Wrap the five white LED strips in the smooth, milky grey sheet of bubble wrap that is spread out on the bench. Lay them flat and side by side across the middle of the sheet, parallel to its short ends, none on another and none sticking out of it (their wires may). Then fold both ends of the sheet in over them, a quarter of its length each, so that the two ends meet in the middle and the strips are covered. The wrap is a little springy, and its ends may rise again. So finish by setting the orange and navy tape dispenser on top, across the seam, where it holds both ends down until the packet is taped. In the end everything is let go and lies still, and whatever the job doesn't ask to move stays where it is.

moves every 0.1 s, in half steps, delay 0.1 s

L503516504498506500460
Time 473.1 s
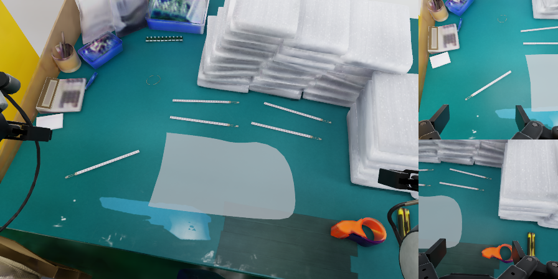C561 R595640307509587549599497487088e559597160 L402645335509589544599499483088e395595187

L504532510494510501460
L507552519492516501460
L508558523492520501460
L508562521492522501461
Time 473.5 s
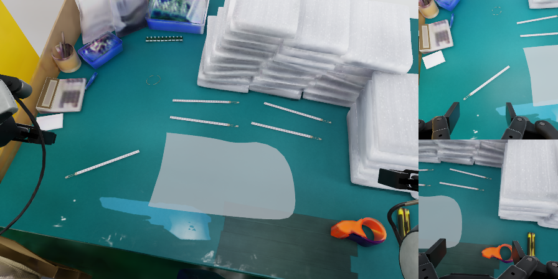C561 R595640307509587549599497487088e559597160 L403653337511592539597499474060e393590192

L506560521492522503470
L506560521490520504479
L508562521490520504489
L506560523493522505500
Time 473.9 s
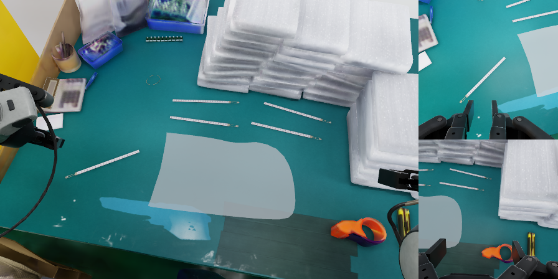C561 R595640307509587549599497487088e559597160 L404666341515594530591499459026e389582204

L506558523493522505500
L506560521493520505500
L506560523493520505500
L508560521493520505500
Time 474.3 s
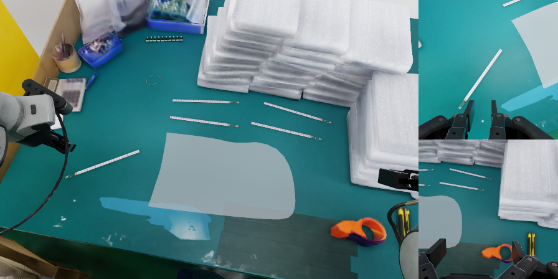C561 R595640307509587549599497487088e559597160 L406679345515596522583500445026e388574219

L508560521493520505500
L506560523493522505500
L508562523493522505500
L508562523493520505500
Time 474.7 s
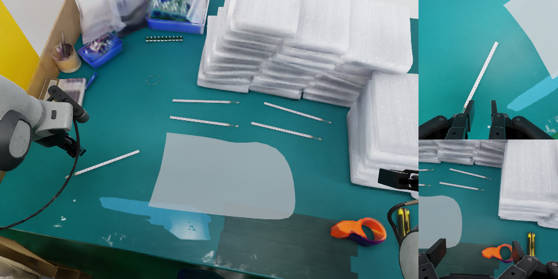C561 R595640307509587549599497487088e559597160 L407693349513598514573500432026e390570236

L508560523495520507500
L506560523495520507500
L506560523495520507500
L508562523493520507500
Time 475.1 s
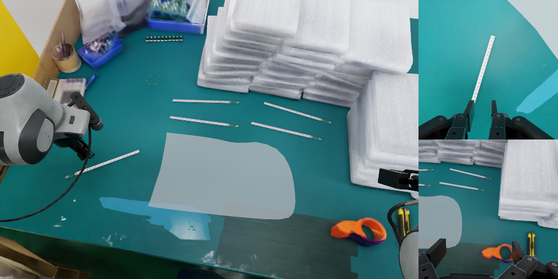C561 R595640307509587549599497487088e559597160 L408706353509599508562500422026e396569254

L508562523495520507500
L506556521495520507500
L505546517497516505500
L504536513499512504500
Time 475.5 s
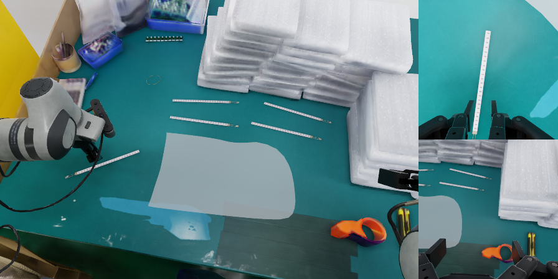C561 R595640307509587549599497487088e559597160 L410718356505600502550500413026e403572269

L504518510500506502500
L503516506498506502500
L503516508498506502500
L501522508498506502500
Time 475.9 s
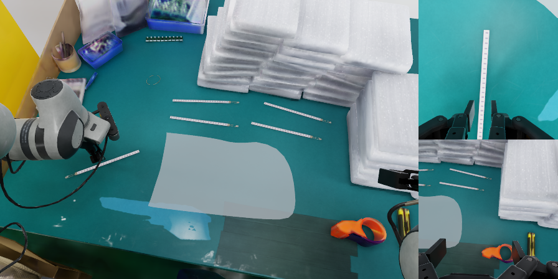C561 R595640307509587549599497487088e559597160 L410723358503600501544500410026e407574275

L501520508500506502500
L501514506500504502500
L501512506498504502500
L501514506498504502500
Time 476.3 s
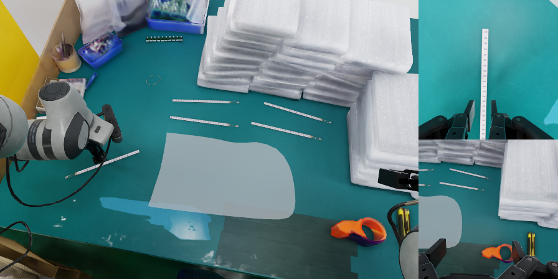C561 R595640307509587549599497487088e559597160 L411726359501600500541500409026e409576279

L501512506498504502500
L500506502
hold
hold
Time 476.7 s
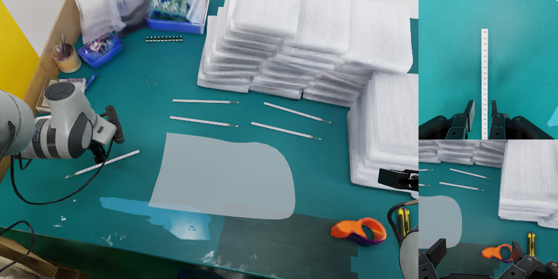C561 R595640307509587549599497487088e559597160 L411728360500600499539500408026e410577281

hold
L500516500
L500528500
L502534500
L504524501
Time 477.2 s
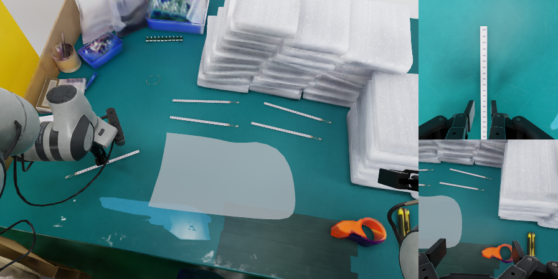C561 R595640307509587549599497487088e559597160 L411732359499600499539500408026e411578283

L502508502
L500508502
L500512502
L502518502
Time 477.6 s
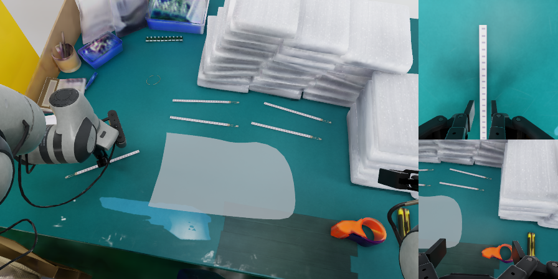C561 R595640307509587549599497487088e559597160 L411734359500600499539500408026e412579286

L502516502
L500510502
L500508502
L500506502
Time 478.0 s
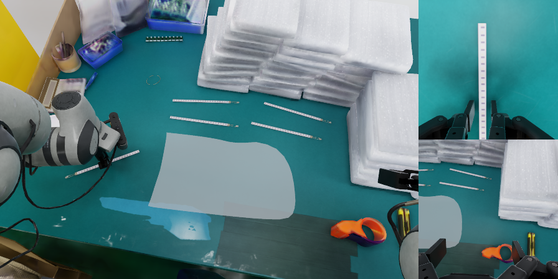C561 R595640307509587549599497487088e559597160 L411737360500600499539500408026e413581288

L500506502
hold
hold
hold
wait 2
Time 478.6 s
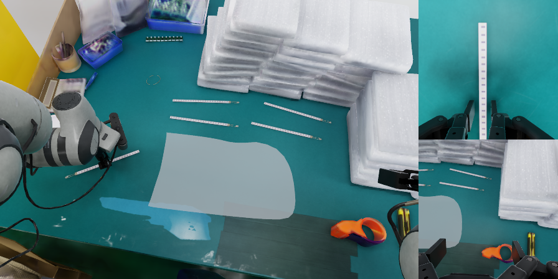C561 R595640307509587549599497487088e559597160 L411738360500600500539500408026e413581289

L500500500
L502498500
L502496500500500500474
L500496500500500500474
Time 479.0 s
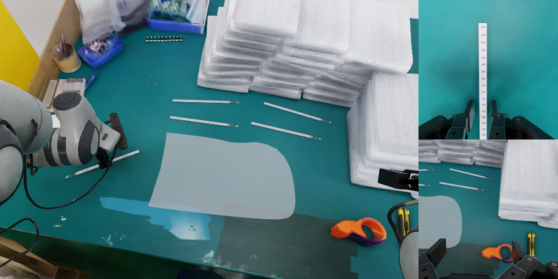C561 R595640307509587549599497487088e559597160 L411738360500600500539500408024e413581289

L500498498500500500477
L500498498500500500487
L500498498500500500490
L500498498500500500490
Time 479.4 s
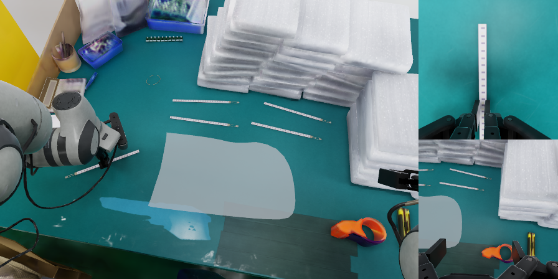C561 R595640307509587549599497487088e559597160 L411737360500600500539500408010e413581288

L500500498500500500490
hold
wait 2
R496512511498494500460 L500486500
R492524524496488501460 L500472500
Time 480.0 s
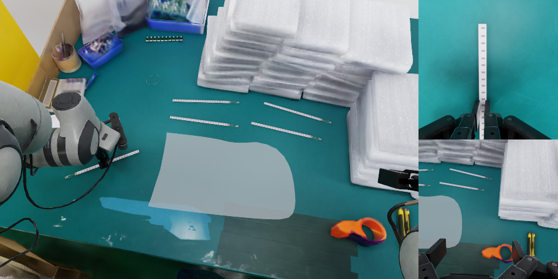C561 R595640307509587549599497488087e559596161 L411737360500600500539500408010e413581287

R486540541494484501460 L510456496500498500490
R484546549492480501460 L519450495498494500490
R484546549492478501460 L537464492498488500490
R486544549492478503470 L547478490498484500490
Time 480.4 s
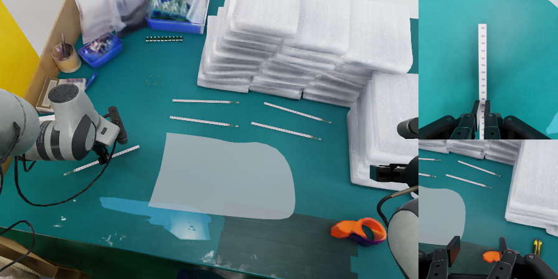C561 R592649315503589545600496501051e565588168 L414728360500600500542500409010e411577281

R486544549494478501479 L553496491500484502490
R484544549494478499489 L553500491500484502490
R482546550492480499500 L554500493500484500490
R484546549492480501500 L552500495500482500490
